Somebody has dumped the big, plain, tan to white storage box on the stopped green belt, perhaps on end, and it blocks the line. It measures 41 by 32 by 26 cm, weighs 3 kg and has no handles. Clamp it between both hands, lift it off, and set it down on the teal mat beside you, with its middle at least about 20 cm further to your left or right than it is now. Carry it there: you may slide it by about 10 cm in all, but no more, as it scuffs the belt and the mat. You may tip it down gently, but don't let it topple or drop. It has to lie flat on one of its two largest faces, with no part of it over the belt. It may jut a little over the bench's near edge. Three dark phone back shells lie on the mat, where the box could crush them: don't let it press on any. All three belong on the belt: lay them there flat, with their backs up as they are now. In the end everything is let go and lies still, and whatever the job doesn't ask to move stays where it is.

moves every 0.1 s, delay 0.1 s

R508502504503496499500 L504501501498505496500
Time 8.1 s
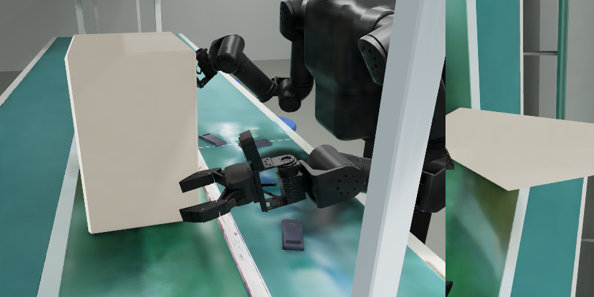C523 R437609575431560460451501587108e556599601 L470611437404527492491498600108e616601456

R515503507507491499500 L508502503496509491500
R519503511510488499500 L511499501494511489500e501490455
R522504512510487498500 L511497503494513489500e498488452
R522504513510487498468 L512499502493513489468
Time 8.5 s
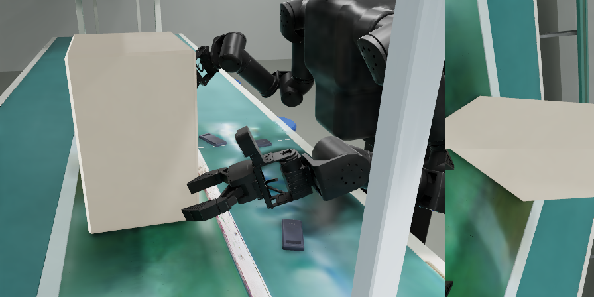C523 R443610578437565457439495579108e559595609 L474613439408540503504503600108e616598445

R522503512511487498468 L512499504494513489468
R522503512511487498472 L512500505493513488472
R522503511510487499484 L512499505493513489485
R522504512510487498500 L513499506494514489500
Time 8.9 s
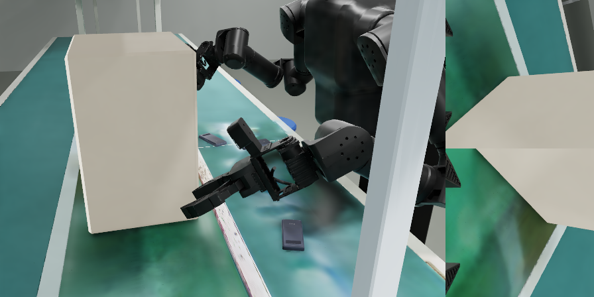C523 R452611582447572455425486565078e564588622 L479614441419556515524509596078e613593429

R522504512510487498500 L514501506494514489500
R521502512509487498500 L514500506493513489500
R521503512509486498500 L515502508493513489500
R520504512510486498500 L516501508494514489500
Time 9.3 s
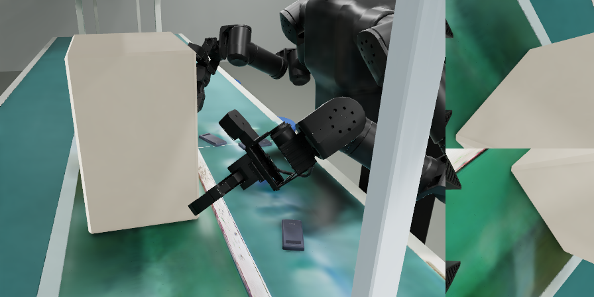C523 R461612586458579456414481547076e569580631 L486615444433570524544512589076e606585415

R520505513510487498500 L517503508494514489500
R520505513509487498500 L517503507493514489500
R519505514509487497500 L519504508493514489500
R518505514509487497500 L520503507493514490500
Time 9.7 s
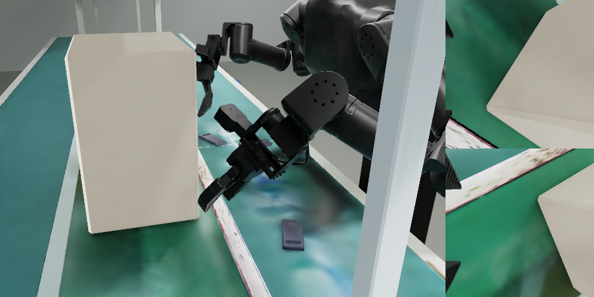C523 R469613590469586459406478526076e572573637 L493616448451582529563510577076e598573403

R517505513509486498500 L521503508494515489500
R517505512509486498500 L522503508494515489500e480465481
R517505512509487498500 L522503506493515490500
R516505512508487498500 L524503505493515491500
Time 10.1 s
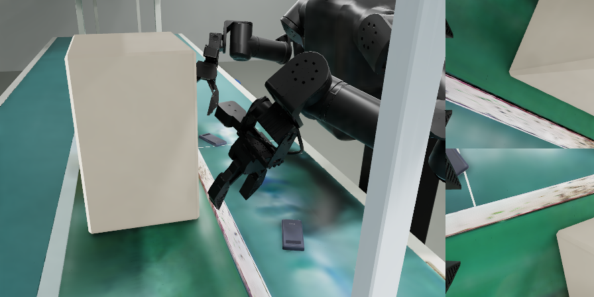C523 R476615594479591464402479504076e574567641 L503618451471591530579505561076e590561395

R515505511508486497500 L526502506493516492500
R513505511508486497500e495479512 L528502506494516492500
R512505510508486497500e494477513 L529502505494516492500
R513506510508486497500 L530502503494517493500
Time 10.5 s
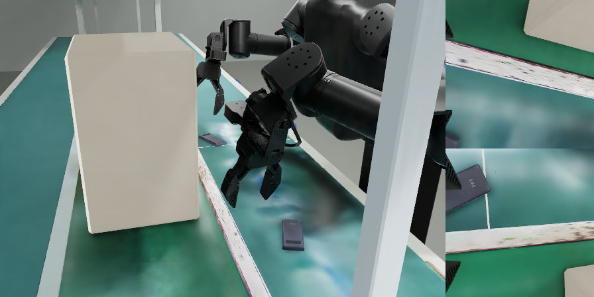C523 R482617598489595471403483482076e573560645 L514619453489596526591499541076e586553392

R512505509508486497500 L532501503495518494500
R510505509508486497500 L533501501495517495500
R508505507507486497500e488479509 L530501500496516497500
R505503505504491498500e491481508 L520501500498510498500
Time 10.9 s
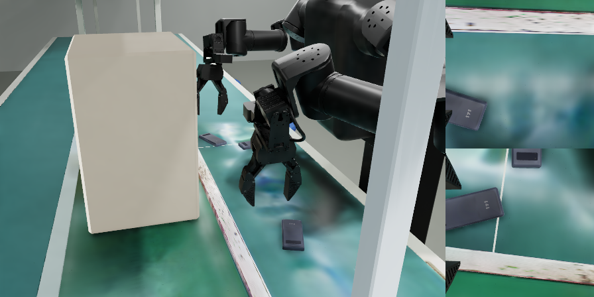C523 R486619601498598480408490461076e570554648 L526619454502598519598495518076e586548391

R504503504504493498500 L516501498499508500500
R503503503504493499500 L516501497499509501500
R503502503503493499500 L517501497499509500500
R502502502502496499500e496498501 L509501499500505500500e507493499
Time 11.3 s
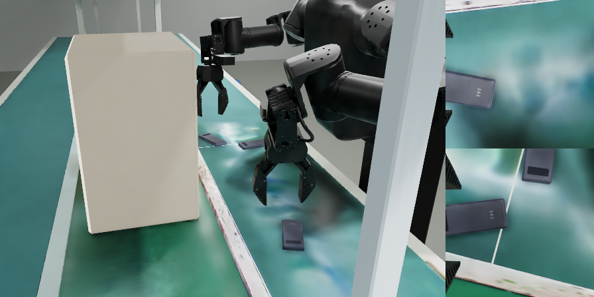C523 R488619602502599485413494451076e566549650 L533620453504598517600495505076e591543390

R501502502502497499500e495495502 L507501499500504500500
R501501501502497499500 L506501499500503501500
R502502501502496499500 L507502499500504502500
R501501501e499503499 L505502500500503501500e505494500
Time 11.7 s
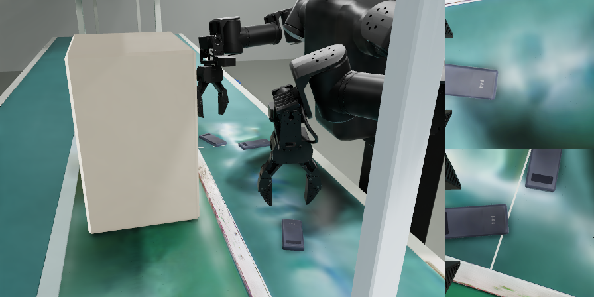C523 R489620602504599488416497446076e564548650 L535620452504598517600496499076e594540389

R501502502501497499500 L506502500500503501500
R501503501501497499500 L506503499501505502500
R501502501e497500500 L506502499501503501500e506492500
R501502501502497500500 L506503498500503500500
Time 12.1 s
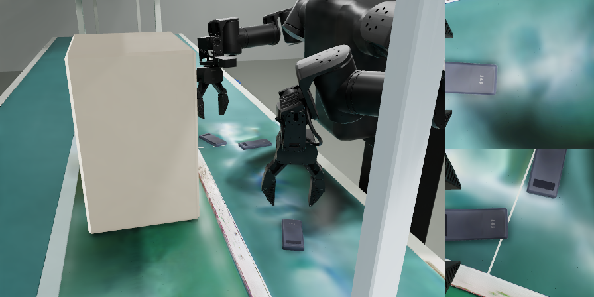C523 R489621603506599490418499443076e563548650 L537621452502598518600499493076e597536389

R500502501502496500500 L505503499500504502500
R501502500501497499500 L503502499
L503501499
hold
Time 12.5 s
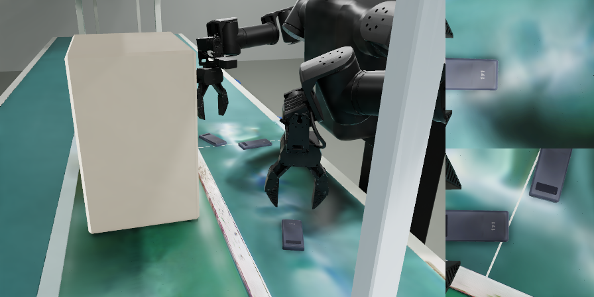C523 R489621603506599492420500440076e562548650 L539621452501598518599501489076e598534389

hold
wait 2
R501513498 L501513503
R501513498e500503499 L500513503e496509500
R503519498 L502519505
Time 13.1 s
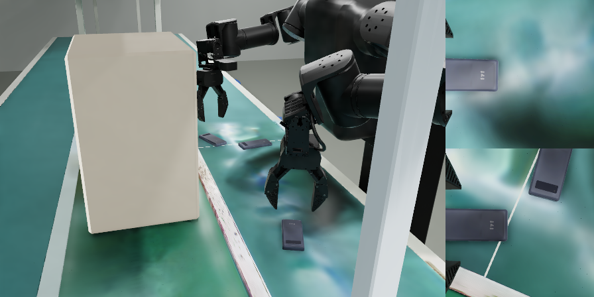C523 R490624602507599492420500440076e561548650 L539624452501598517599501489076e598535389

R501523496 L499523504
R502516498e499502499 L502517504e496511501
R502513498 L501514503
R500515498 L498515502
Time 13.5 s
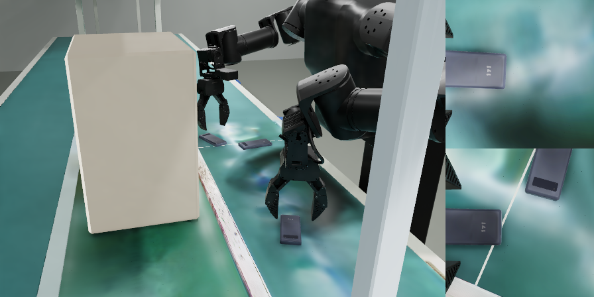C523 R491631601507599492420500440076e560549650 L539631454502598518599500489076e596540389

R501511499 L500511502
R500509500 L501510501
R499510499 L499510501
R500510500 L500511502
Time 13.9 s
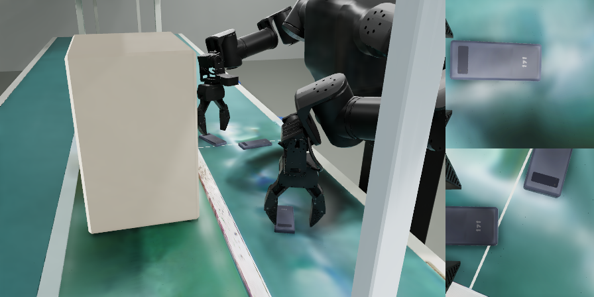C523 R491636600507599491420500440076e559549650 L539635455501598518599501489076e595543390

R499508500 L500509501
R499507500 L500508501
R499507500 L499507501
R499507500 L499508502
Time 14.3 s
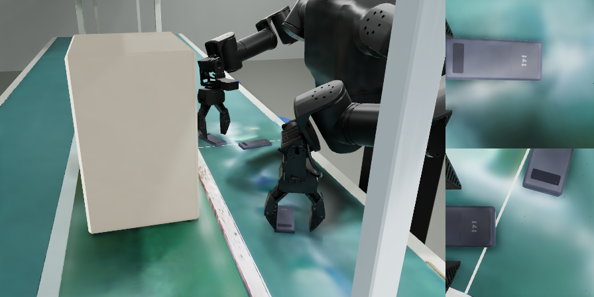C523 R491639600507599491420500440076e558549650 L539638455502598518599500489076e594545390

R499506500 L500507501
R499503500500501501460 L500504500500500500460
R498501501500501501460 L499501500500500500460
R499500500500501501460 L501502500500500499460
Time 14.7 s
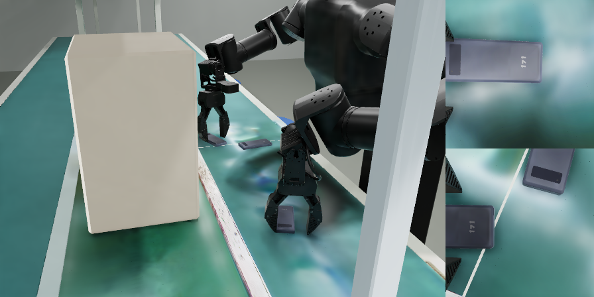C523 R491641600507599492420500440061e558548650 L538640456500598518599502489061e594546390

R499500500500500500460 L508505500500499497460
R499500500500500500460 L513505500501499495460
R499500500500500500460 L512505500501499495464
R499500500500500500460 L510505500500499496468
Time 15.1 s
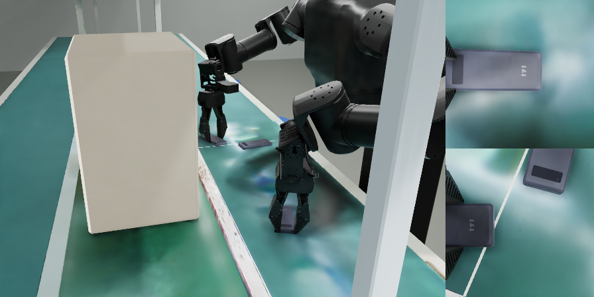C523 R491641600507599492420500440047e558549650 L536638455499598518599504488029e594546390

L508503500500499497474
R500500500 L500500500500500500500
L500500500500500500511
L500500500500500500511
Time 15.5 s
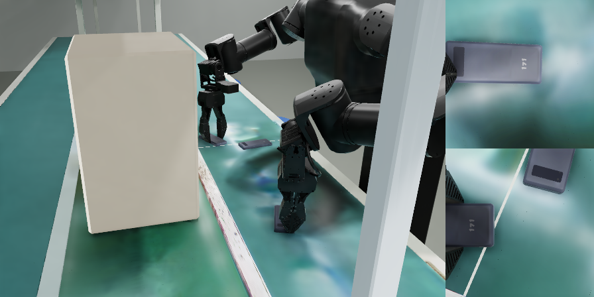C523 R491641600507599492420500440047e558549650 L538638455500598518599502489000e594545390

L500500500500500500510
L500500499500500500505
hold
hold
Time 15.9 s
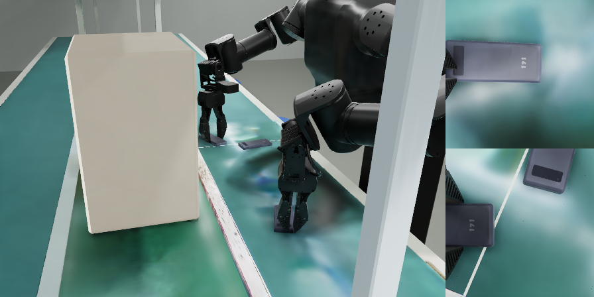C523 R491641600507599492420500440047e558549650 L538638455501598518599502489010e594545390

hold
hold
L499495500500500500540
L499490500500500500540
L498486506500500500540
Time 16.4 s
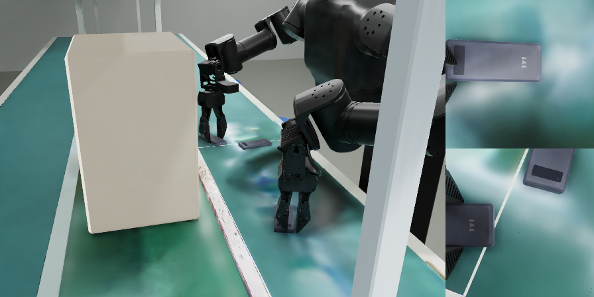C523 R491641600507599492420500440047e558549650 L538637455501598518599501489028e594545390

L498486512500500500538
L496489522500501501527
L495492527500501501516
L498498531501501499506
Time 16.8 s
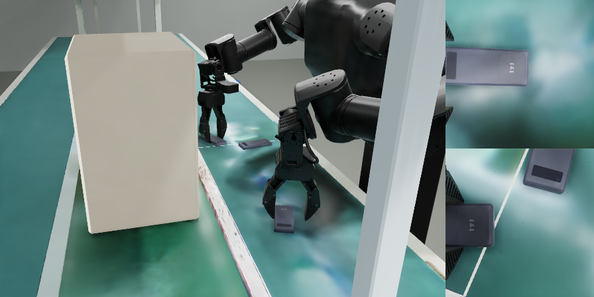C523 R491641600507599492420500440047e558548650 L537632460501599517599501489072e591549391

L498503528
L499503519
L500506512
L498509509
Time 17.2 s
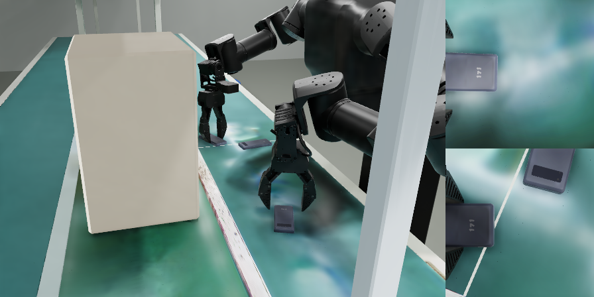C523 R491641600507599492420500440047e558549650 L536633469502598518599501489075e585559395

L500510509
L500509505
L500508501
L500508500
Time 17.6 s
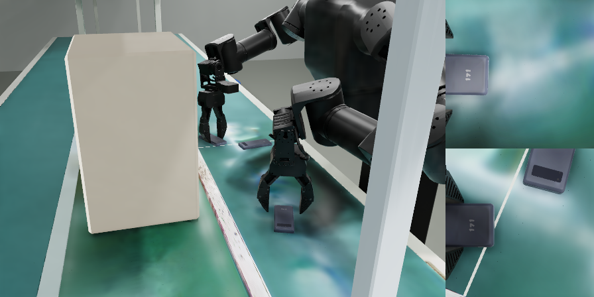C523 R491641600507599492420500440047e558549650 L536637472502598518599500489075e583563396

L501508501
L501505501
L500505501
L500506501
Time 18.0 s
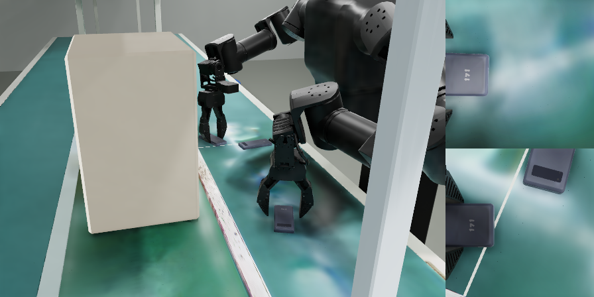C523 R491641600507599492420500440047e558549650 L536639472502598518599500489075e583563397

L500504501500500500460
L500501501500500500460
L500500501500501500460
L500500501500501500460
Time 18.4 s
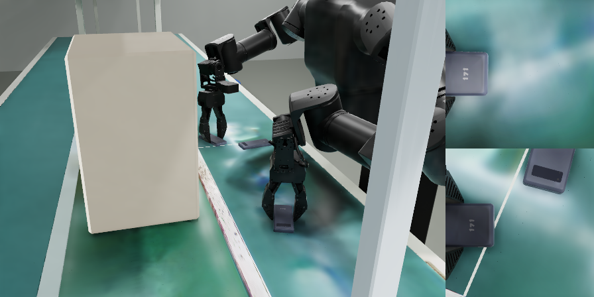C523 R491641600507599492420500440047e558549650 L536641472501598518599501489048e583564397

L501501500500500500460e503503501
L500501500500500500460e504503501
L500501500500500500460
hold
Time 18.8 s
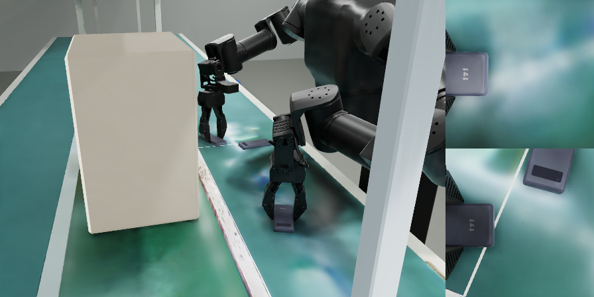C523 R491641600507599492420500440047e558549650 L536641472501598518599501488047e584565397

hold
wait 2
R496491501499501500490 L499493499
R493483501499502501490 L497486498
R487483502496508504490 L491482495497506502490
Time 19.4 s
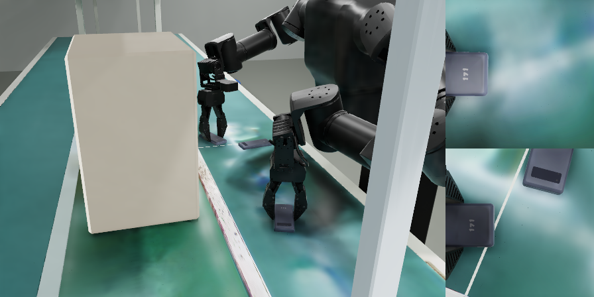C523 R491639600507599491419500441047e559549650 L536639472502598517599500488047e584564397

R486487501493514505490 L487484491494511504490
R483489502492517505490 L483488489495513505490
R479489502493517506490 L480491487495514504490
R474490503493518505490 L478493483495513503490
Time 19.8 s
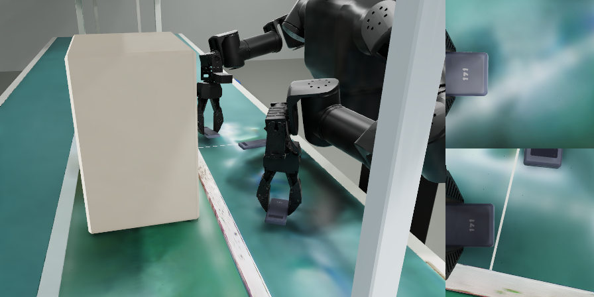C523 R485634601499598482410491458047e565553649 L531634468500599511596503473047e581562396

R473491503493518505490 L476494484496513503490
R469493505495518504490 L476496483497513502490
R468494505495517503490 L475497481498512501490
R465495505496516503490 L475497481498511500490
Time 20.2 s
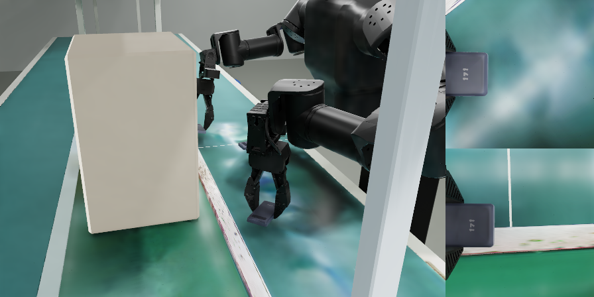C523 R474631603488596475403483484047e566557647 L523632463499600507589504454047e578559395

R465496505497516502490 L475497482498511501490
R466497504497515501490 L475498484499511501490
R465497504498514501490 L475499483499511500490
R465498505499513500490 L475499483499511499490
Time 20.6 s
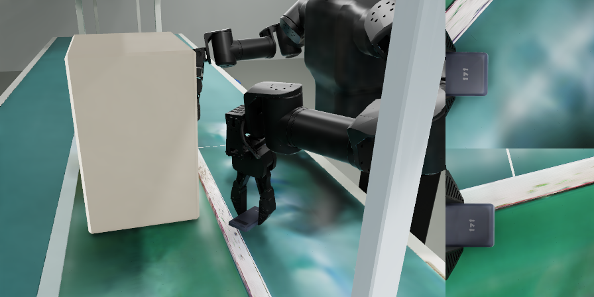C523 R461630605480595475402482508047e558559646 L514632456500600506579503439047e574557395

R465498504499513500490 L475499483500511499490
R465499505499513499490 L475499483500511499490
R465499504500513498490 L475499482500511499490
R463499505501513498490 L476500484500512499490
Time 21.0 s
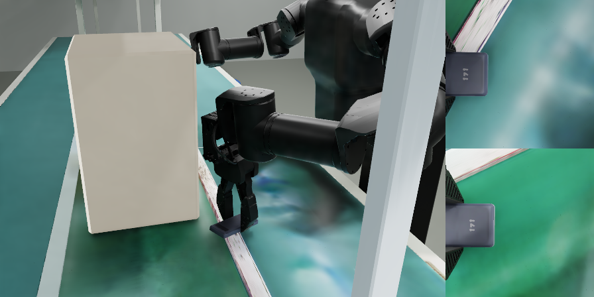C523 R449631607478595477405484527047e547559644 L505632450503600506568502426047e567558397

R463499504500513498490e465506485 L476502483500512498490
R464500504500514498490e464510480 L477503484500512497490
R464502502501514497490 L476503483500512497490
R464504501502514495490 L477504484501514497490e468493515
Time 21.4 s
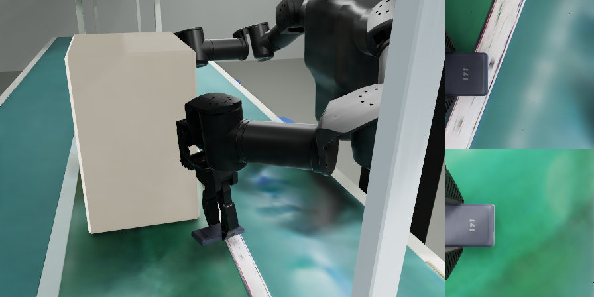C523 R436632609479596482412489545047e533561638 L497634444508600505553501415047e557558402

R466504501501514495490 L480505485501513497490e468491516
R476500499500509497490 L486502489500507498490
R482502500501508496490 L490504492500507498490
R484506502502509495490 L491505494501509498490
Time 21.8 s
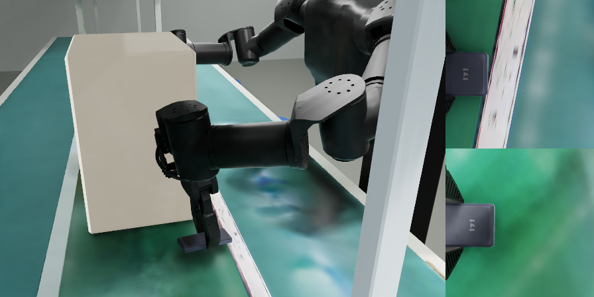C523 R426634610483598487420494559047e519564628 L490635439513599505539500408047e546556408

R484507500502509495490 L491505494500508498490
R488503501502506497490 L493503495500504499490
R492503501501505498490 L495504497500503500490
R495505502501504498490 L496505497500503500490e491495506
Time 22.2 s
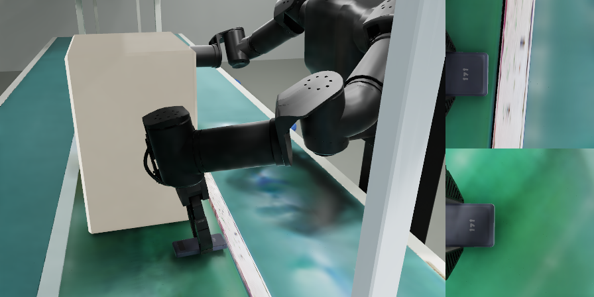C523 R421637610488599490426498567047e510563619 L488638438516599505530500405047e540556413

R496507501501503498490 L497505499500503499490e490495507
R496506501501503498490 L497504496
R495505501501503498490 L497505497500502500490
R495505501501503498490 L497504498500503500490
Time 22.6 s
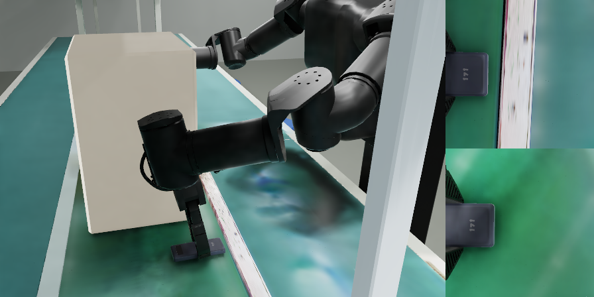C523 R420640610491599492429499571047e507563615 L487640437517598505526500404047e537555416

R496503501 L498502499
R498501501
R499500502
R499500502
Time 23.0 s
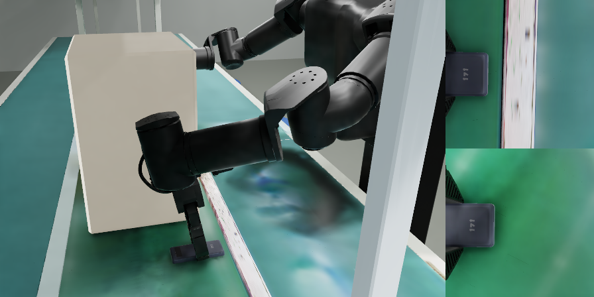C523 R419641610492599492431500572047e505563612 L486641437517598505524501403047e536556417

R499499502
R499499502
R499500502
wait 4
R500499500500501500530 L500500500500500499529
R500499500500501500530 L500500500500500499529
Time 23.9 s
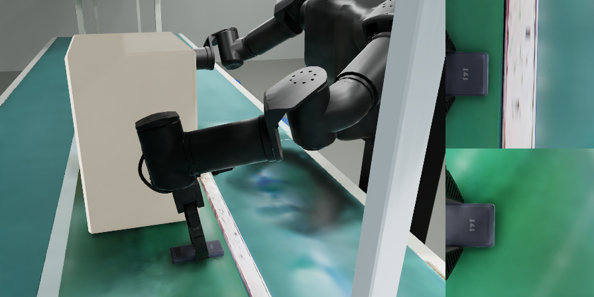C523 R419641611492599493431500572048e505563612 L486641437517598505524500403048e536556417

R500500500500500500527 L500500500500500500526
R500500499500500500513 L500499501500500500512
hold
hold
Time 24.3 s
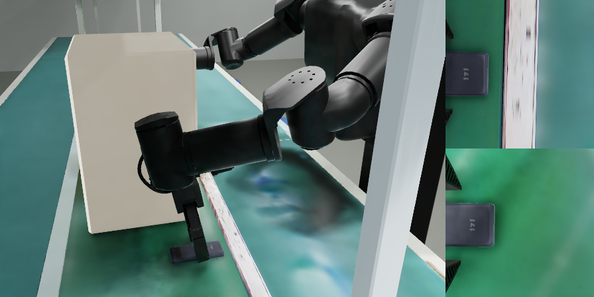C523 R419641611492599493431500572075e505563612 L486641437517598504524500403075e535555418

hold
hold
R505491498500499499500 L500490502500501501500
R509481497500498499500 L500479503
R511482499503490498500 L498477502501503509500
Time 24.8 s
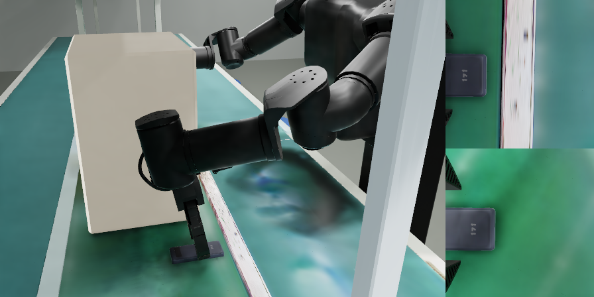C523 R420639610493599492431501572075e506562614 L487638437517598504524500403075e537555416

R513489499504484497500 L497482502502505515500
R515492498504481496500 L499483505503506518533
R515492499505481496500 L500483508503507518533
R517492499505481496500 L501482508503507518526
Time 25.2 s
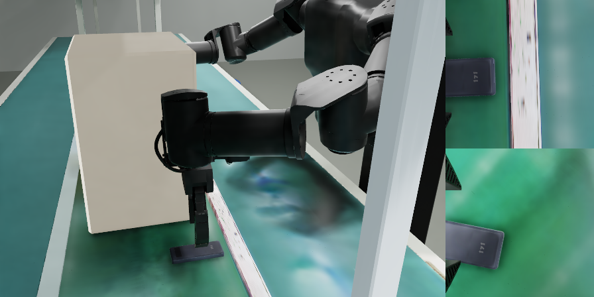C523 R425633608499600496417501555075e508559620 L485631438497600506517506402089e548552405

R518492497504481497500 L500481508503506518511
R519492498503481497500 L501480508503506518500
R522493498503481497500 L501479508503506518500
R523494498503481497500 L501478509503507518500
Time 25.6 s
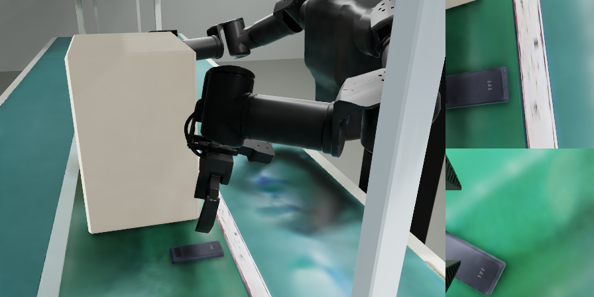C523 R432630607503600501405502530075e512555627 L485623440472595511506513401108e563550396

R524494496502480497500e512482520 L501478509503507518500
R525494496502480497500e512480520 L502477509502506518500
R525492498503481498500 L502477509502506517500
R526493496502481498500 L503477511502506517500
